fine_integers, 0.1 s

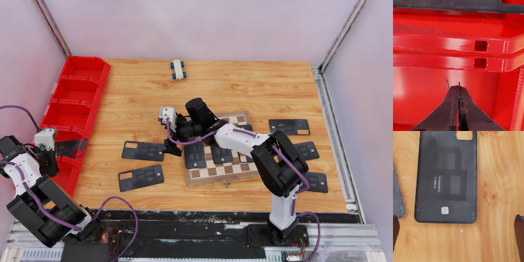R 308 82 103, 6 89 -46, 100 -5 4, 91. L 196 460 69, 50 -1 -87, -1 -100 1, 1. Camera -157 -26 992, 49 0 -87, 2 -100 1
30768,8173,10284,-15915,-15434,-10075,9145,19629,45991,6918,30262,-99,8092,70

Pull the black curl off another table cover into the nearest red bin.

30800,8174,10306,-15910,-15432,-10093,9184,19634,45981,6918,30258,-87,8090,0
